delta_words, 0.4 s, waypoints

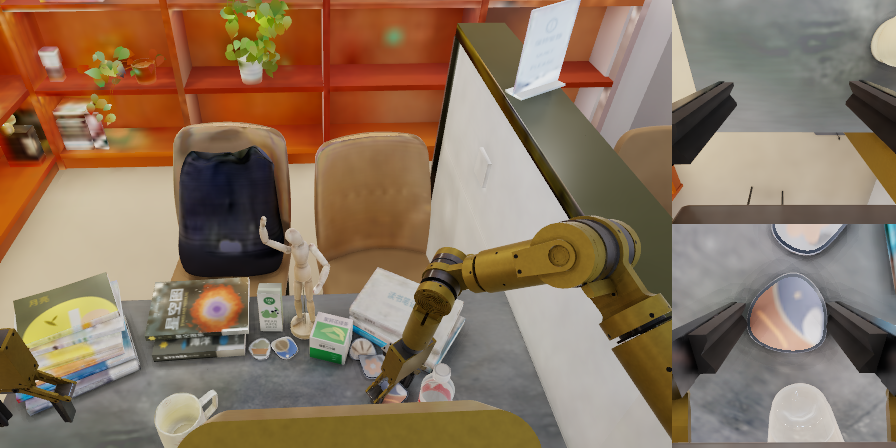R 128 995 605, -10 98 15, 81 0 59, 67. L -489 822 445, 2 100 2, 100 -2 7, 91. Camera 1014, 1 65 76, 100 -1 0

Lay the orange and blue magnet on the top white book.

R left 29 up 90 away 74 tipaway 3 cw 10 tipleft 6 close 10 L tipaway 0
